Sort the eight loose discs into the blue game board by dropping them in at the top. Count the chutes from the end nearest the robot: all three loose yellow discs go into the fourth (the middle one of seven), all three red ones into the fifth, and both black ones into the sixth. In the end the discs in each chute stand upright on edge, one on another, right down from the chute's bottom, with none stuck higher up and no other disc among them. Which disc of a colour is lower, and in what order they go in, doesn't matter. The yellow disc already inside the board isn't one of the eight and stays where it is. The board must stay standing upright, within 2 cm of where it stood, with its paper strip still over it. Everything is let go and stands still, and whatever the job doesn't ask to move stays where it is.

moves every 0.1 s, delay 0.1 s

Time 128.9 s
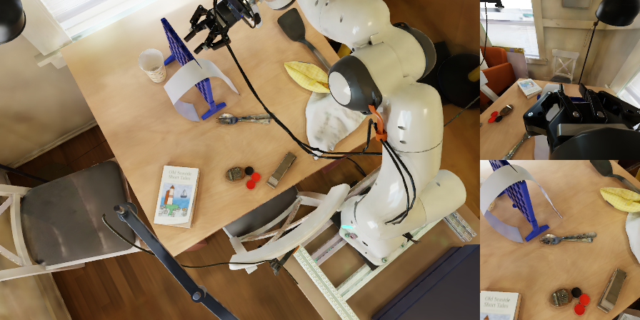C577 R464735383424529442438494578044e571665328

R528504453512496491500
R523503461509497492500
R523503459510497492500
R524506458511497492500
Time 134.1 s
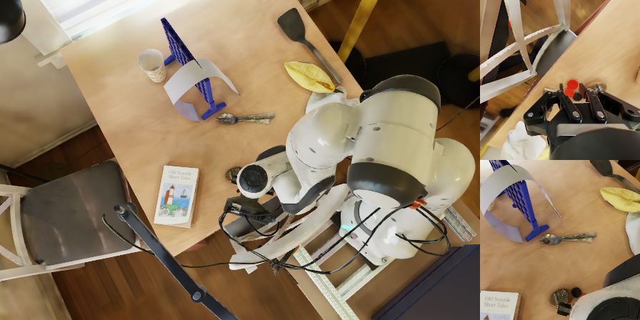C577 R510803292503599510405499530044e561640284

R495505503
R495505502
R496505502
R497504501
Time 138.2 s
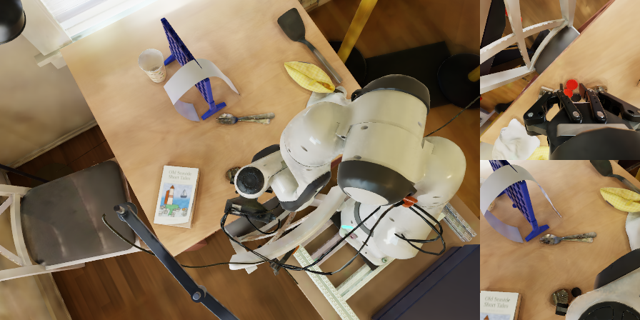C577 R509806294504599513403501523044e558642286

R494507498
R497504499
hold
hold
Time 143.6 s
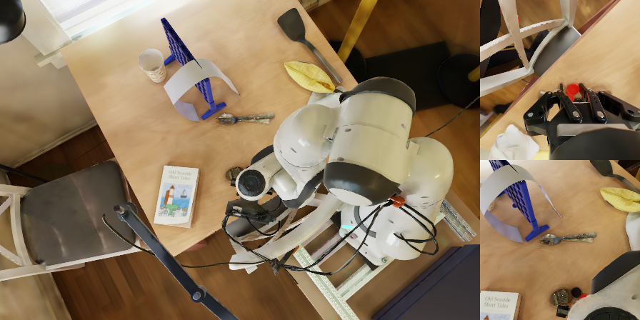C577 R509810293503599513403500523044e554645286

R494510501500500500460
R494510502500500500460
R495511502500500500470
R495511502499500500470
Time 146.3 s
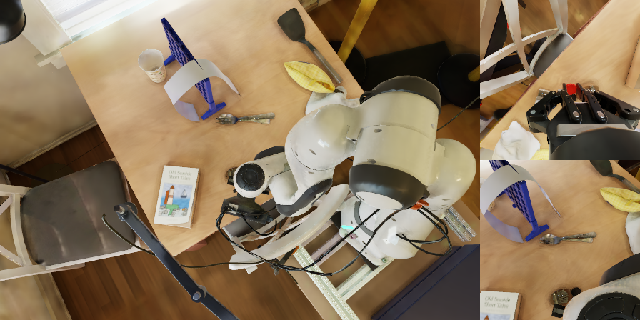C577 R506799292499600507404497527031e564639283

R500437531486504510490e561475459
R493434537483505512490e554481462
R486430541480506515490e548486469
R478427548478506517490e538490481
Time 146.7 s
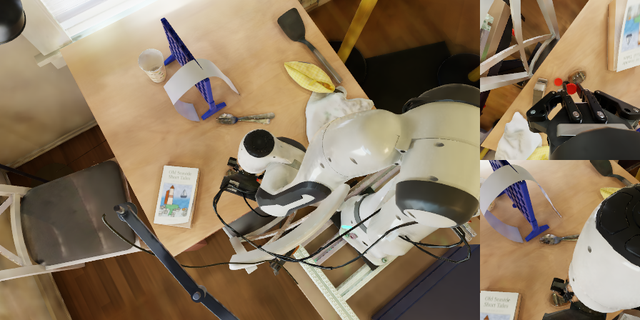C577 R505785301492600497406494534031e578632276

R477442538482504514490
R472446541483503514490
R471454542482504513490
R467455547480505514490
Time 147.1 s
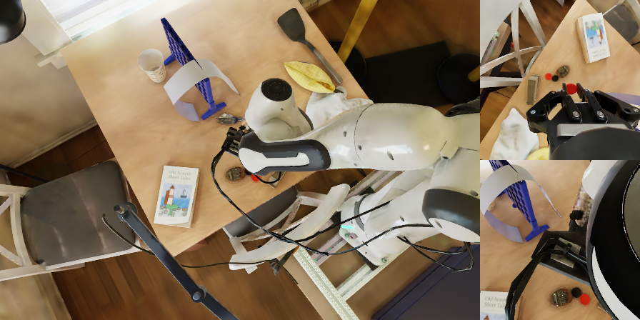C577 R501767313478596481410487542031e588630271

R463454557479506515490
R460456563478507515490
R461465559480506513490
R462474555482505512490
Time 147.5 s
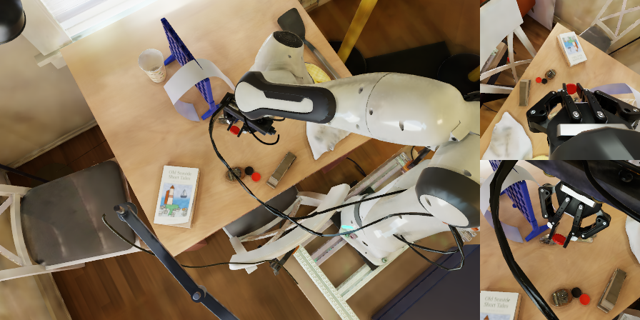C577 R494751327463587467416484552031e588630276

R464481550483504511490
R470489538487502509490
R471489538488502509490
R471487540487503509490
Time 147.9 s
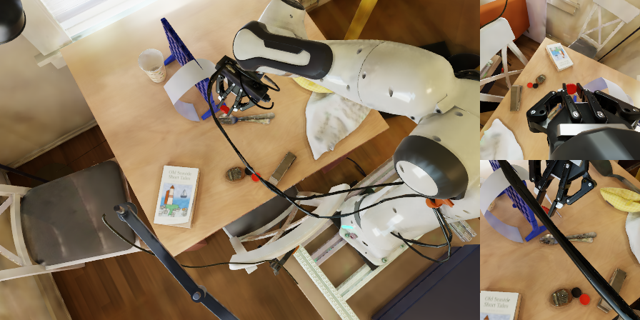C577 R487744339454578458421484559031e583633285

R469483545486503510490
R474487540489503509490
R474488543488503509490
R472489544487504510490
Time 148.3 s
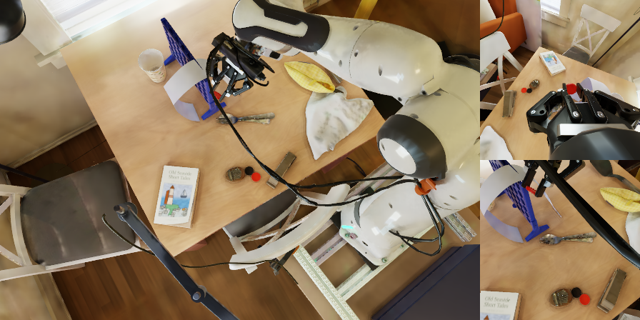C577 R482739348447570453424485563031e579636293

R470486548486504510490
R474490543488503509490
R473492545488504508490
R471492547487505509490
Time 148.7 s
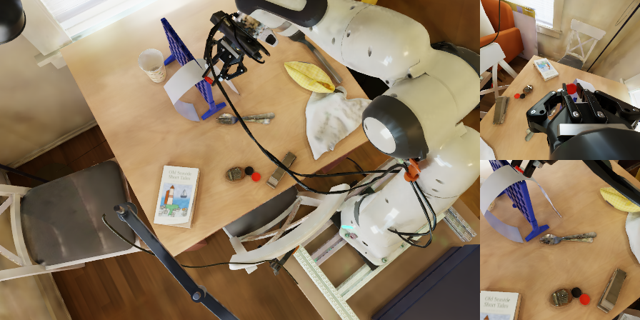C577 R477734357440561448427486567031e576641302

R469491551485505509490
R474493544488504508490
R474496546487504508490
R472497548487504509490
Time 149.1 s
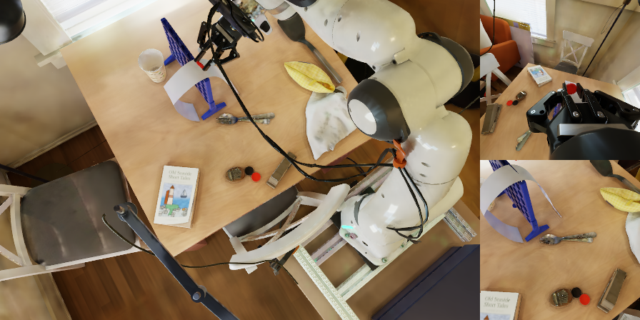C577 R471731367434551446431488572031e573647311

R468496552485505510490
R473499545487504509490
R472504546487504509490
R471508548486504510490
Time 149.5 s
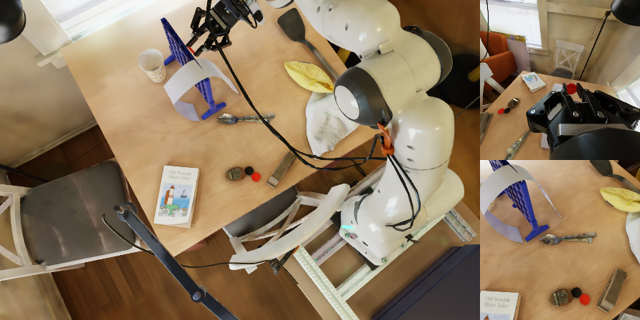C577 R465729378428541444436491576031e570656320

R470509550486505510490
R475510544488504509490
R479515538489504509490
R482517531489503509490
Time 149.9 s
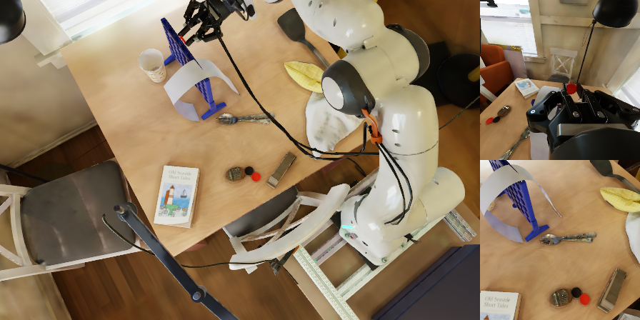C577 R458731387424531444439495579031e567668328

R485517527490503508490
R487516524491503507490
R490514522492503507490
R492510520493503506490
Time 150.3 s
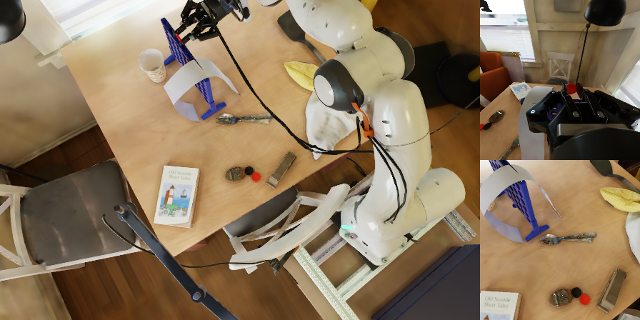C577 R454737391421524444441498581031e565677333

R494508518494502506490
R495507517494502506490
R495507517494502506490
R495508517494503506490
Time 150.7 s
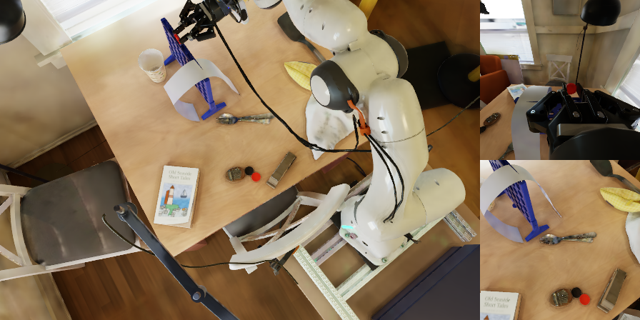C577 R453739393420520444442499582031e565683336

R496506515495502505490
R498504514496502504490
R499502513496502504490
R500500512496502504490
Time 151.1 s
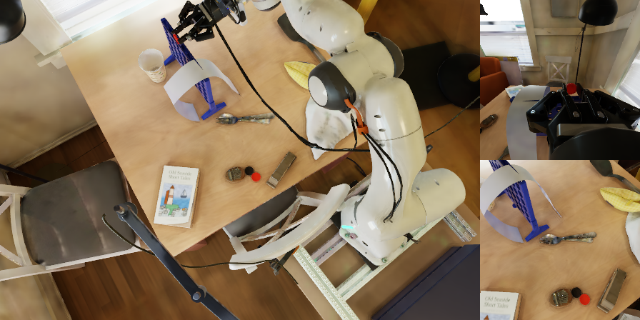C577 R451741394419518444443499582031e564686337

R500500511497501504490
R501501511497501503490
R501501510497501503490
R500501508498501502490
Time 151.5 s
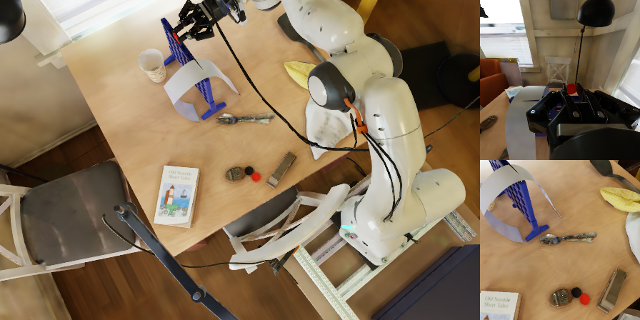C577 R452741396419516444443500582031e565688337

R499499505
R498498502
R498497499
R499498498
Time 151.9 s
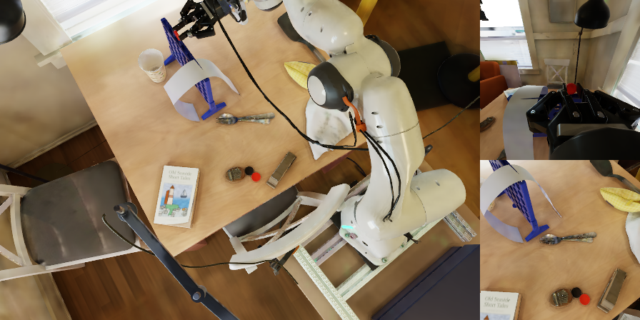C577 R452741398418513445444500583031e565691339

R500500498
R500501498
R500501498
R500503497
R500504496
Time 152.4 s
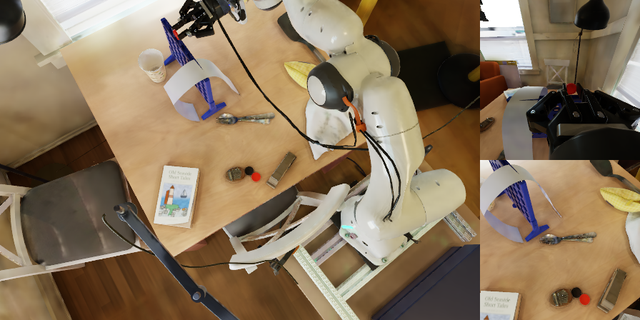C577 R451741398418513445444500583031e565691339

R500505496
R500506497
R501508498
R502510498
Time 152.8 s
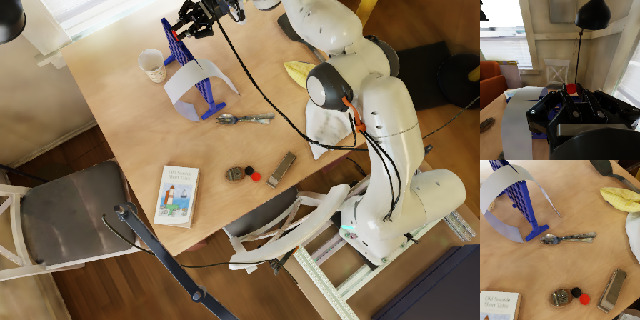C577 R451741397418513444444500583031e564691338

R502512498
R502513499
R502514499
R502514499
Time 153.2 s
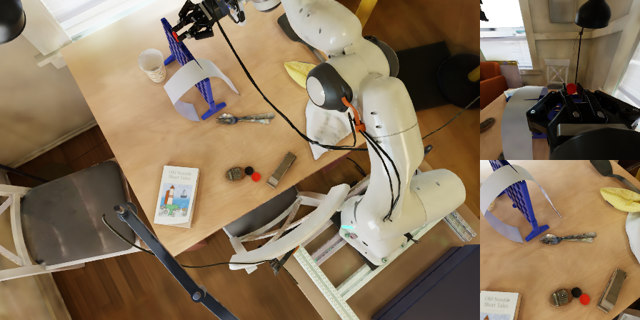C577 R451742397418513444444501583031e564692338

R502512499
R502509500
R502508500
R502508500
R502508500
R502508500
R502508500
R502508500
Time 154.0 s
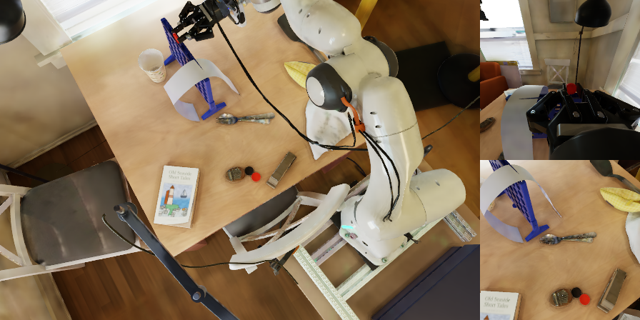C577 R451743397418513444444501583031e564692339

R502508500
R502508500
R502508500
R503506501
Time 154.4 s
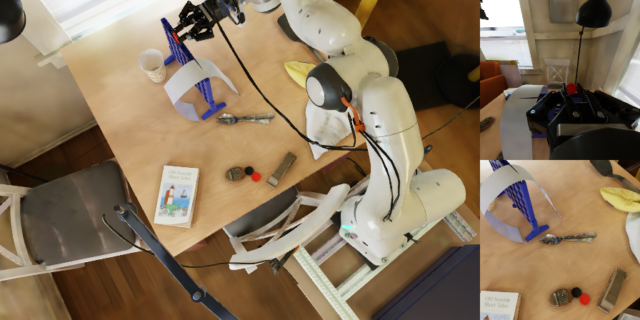C577 R451743397418513444444500583031e564692339

R503503502
R504501502
R504499502
R504501502
R504503502
R504505502
R504507502
R504509502
R504511502
R504511502
R504511502
R504511502
R504511502
R504511502
R504511502
R504511502
R504511502
R504508502
R504505503
R505502503
R505501503
R505503503
R505505503
R505508503
R505510503
R505512503
R505514503
R505514503
R505513503
R505513503
R505513503
R505513503
R505513503
R505513503
R505513503
R505508503
R505503503501501498490
R505500503
R505497503
R505497503
R505497503
R504497502
R503495500
R502494499
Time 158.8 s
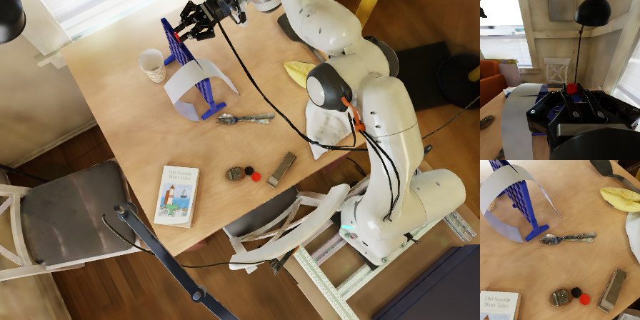C577 R452744398418514445444500583031e565692339

R501494499
R501495499
R500498499
hold
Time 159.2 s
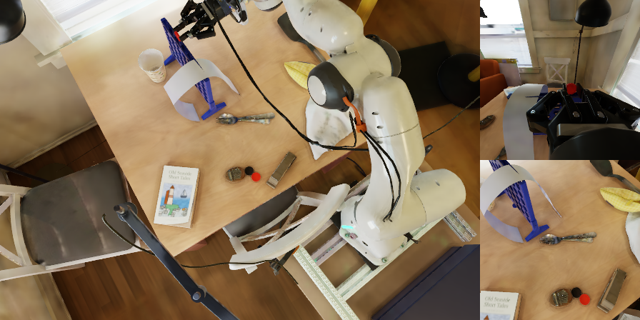C577 R452742398418515445444500583031e565691338

hold
hold
hold
hold
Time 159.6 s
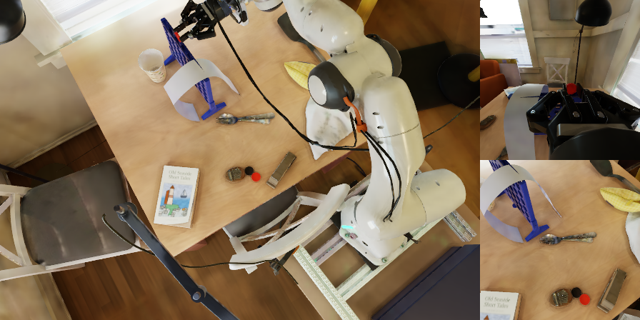C577 R452743397418515445444500583031e565690338

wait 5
R498499500
R497498499
R497498499
R498499500
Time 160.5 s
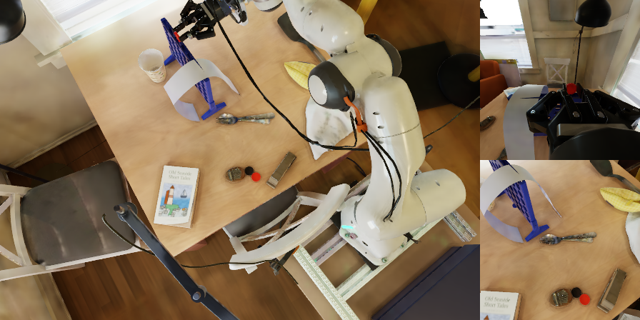C577 R452742397418515445444500583031e565690338

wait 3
R499501501
R499503501
R499505501
R499506500
R499508500
R499509500
R499510500
R499510500
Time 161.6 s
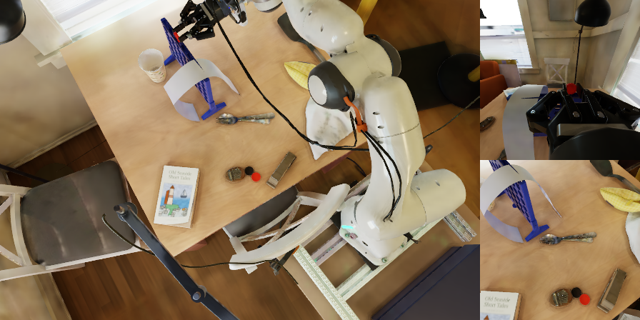C577 R452743397418515445445501583031e565690338

R499509500
R499507500
R499506501
R499505501
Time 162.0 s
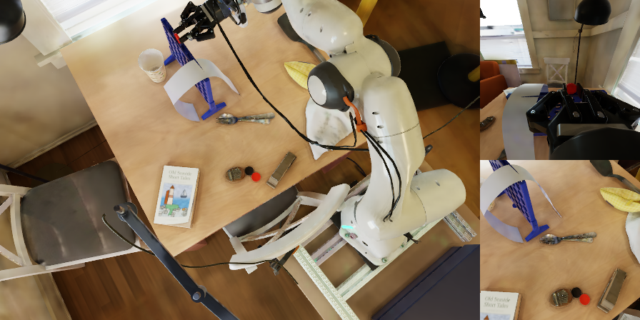C577 R452744397418515445445502583031e565691338

R499504501
R499504501
R499504501
R499503501
R499502500
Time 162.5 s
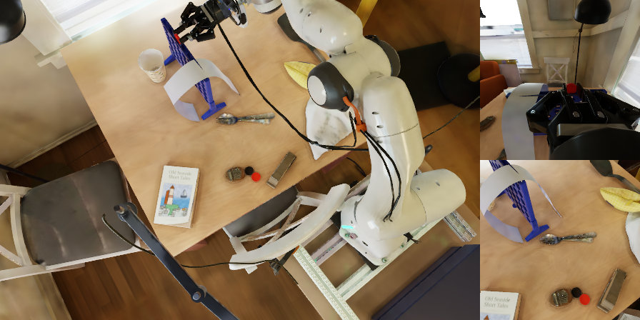C577 R452745397418515445445502583031e565691339

hold
hold
hold
hold
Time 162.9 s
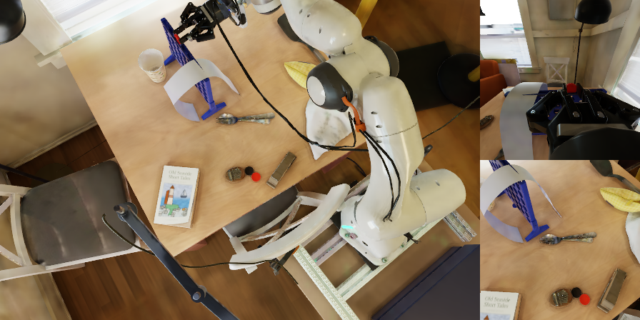C577 R451745397418515445445501583031e565692339

hold
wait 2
R501500500500500500514
R501500500500500500514
R501500500500500500514
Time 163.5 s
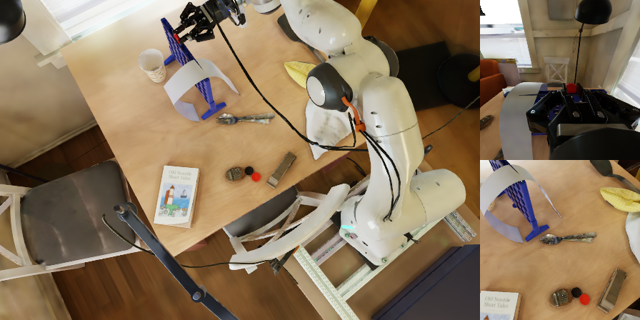C577 R451745397418515445444500583034e565692339

R501500500500500500507
hold
hold
hold
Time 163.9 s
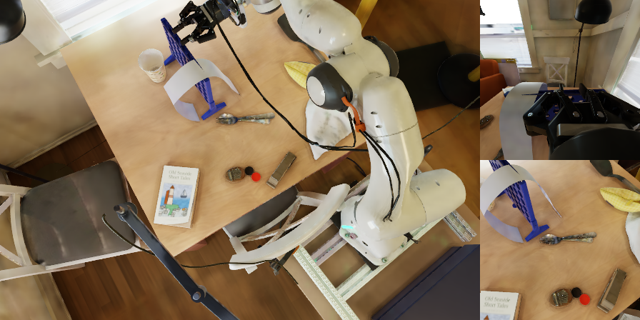C577 R451745397418515445445500583045e565692339

hold
hold
hold
hold
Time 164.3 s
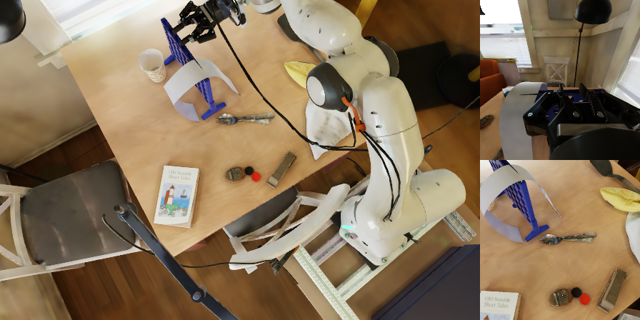C577 R451745397418515445445500583045e565692339

R506490496503497499500
R511482492506495499500
R521469483512490499500
R529460474517486498500
R534462466519486497500
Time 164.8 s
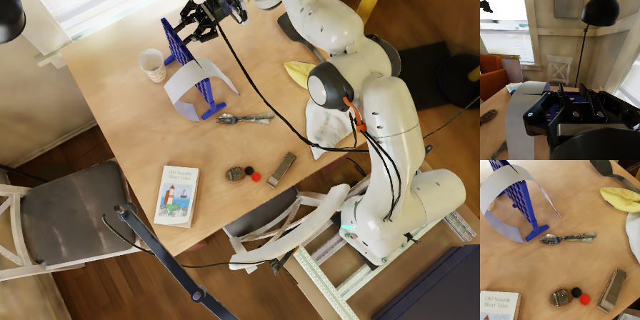C577 R454742395421518441439494579045e565689338

R537469460518486497500
R534479459515489497500
R534489455514489498500
R534497452514489498500
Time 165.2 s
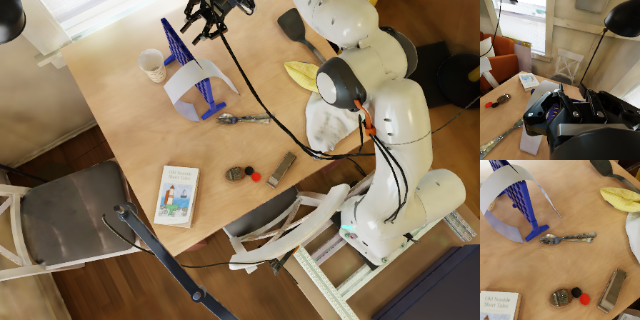C577 R462732388431531435429482568045e567676333

R532500453513489498500
R533503451514489498500
R533505450515489498500
R530506454515490498500
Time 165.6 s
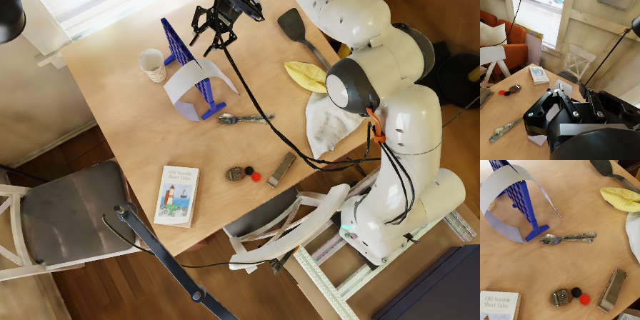C577 R470732376439541432421474555045e569664327

R529509454516490498500
R529512453517490498500
R528513455516491498500
R528516454516491498500
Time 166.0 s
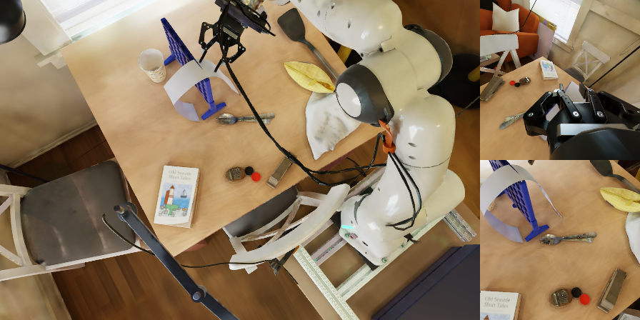C577 R477735365448551431414468541045e571654319

R529517453517490499500
R528517456516490499500
R528519455517490499500
R529521455517489499500
